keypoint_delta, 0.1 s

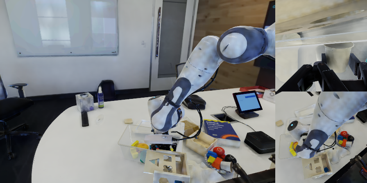R 171 648 692, 23 95 -20, -89 29 36, 44. Camera 676, 1 36 93, 100 -3 0

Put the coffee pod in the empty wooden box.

R501497500464511513534488484
